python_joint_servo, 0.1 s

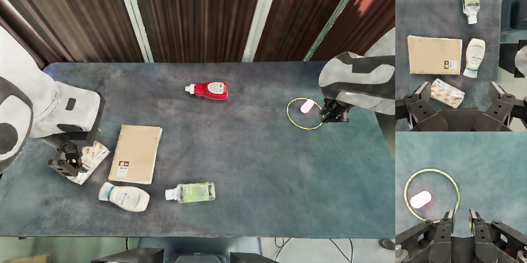R joints -11 15 -6 -124 3 139 25, 538 -417 128, 0 0 -100, -100 0 0, 22. L joints 0 -40 0 -154 -1 112 45, 326 248 296, -2 -1 -100, -100 0 2, 85. Camera 168 -5 749, 43 2 -90, 4 -100 0
right.servo_j([-0.196, 0.269, -0.105, -2.166, 0.052, 2.431, 0.444])
right.gripper.move(0.022)
left.servo_j([0.007, -0.698, 0.000, -2.684, -0.011, 1.958, 0.790])
left.gripper.move(0.085)

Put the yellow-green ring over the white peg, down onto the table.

right.servo_j([-0.196, 0.275, -0.104, -2.154, 0.053, 2.429, 0.447])
